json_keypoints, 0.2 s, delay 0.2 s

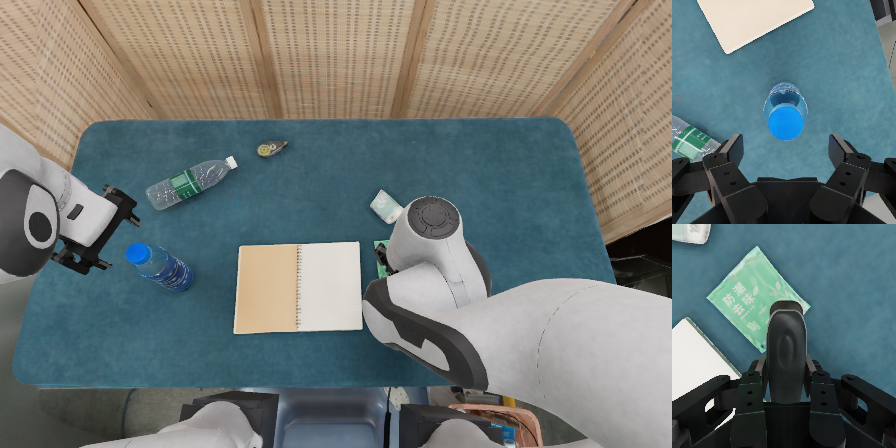R 350 -109 92, 0 -2 -100, -55 -84 1, 29. L 332 411 261, 0 0 -100, -94 34 0, 76. Camera 150 15 867, 37 2 -93, 7 -100 0
{"right": {"points": [349.7, -107.0, 211.5, 363.8, -88.5, 91.2, 336.7, -129.7, 91.9]}, "left": {"points": [332.6, 410.6, 381.4, 287.5, 427.0, 261.5, 377.3, 394.3, 261.3]}}

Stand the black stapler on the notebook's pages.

{"right": {"points": [344.3, -41.4, 216.5, 349.3, -33.1, 96.5, 338.6, -50.0, 96.6]}, "left": {"points": [332.8, 410.5, 381.4, 287.5, 427.0, 261.5, 377.4, 394.2, 261.2]}}
